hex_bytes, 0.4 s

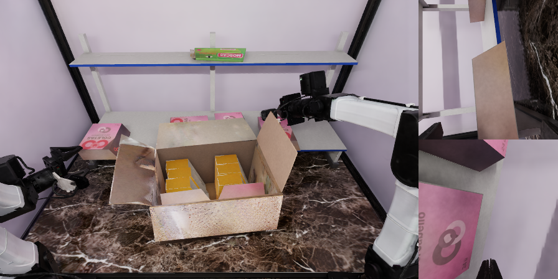R 257 454 694, -29 58 76, -20 -82 54, 0. L -423 517 504, 54 15 82, -9 99 -12, 90. Camera 653, -1 65 76, 100 1 0

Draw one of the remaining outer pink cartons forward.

7488849EE7F17F1802FFF7EC7E88C28348067F9011
